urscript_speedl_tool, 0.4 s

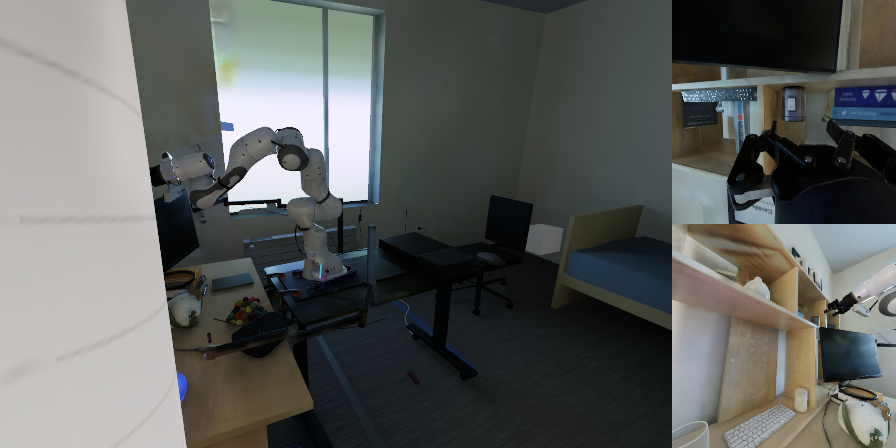R -815 212 1202, -95 28 -12, 13 0 -99, 88. Camera 784, 0 29 96, 100 0 0

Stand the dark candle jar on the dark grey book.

speedl(in_tool([-0.002, 0.000, 0.068, 0.02, -0.02, 0.02]), a=5)
rq_move(0)
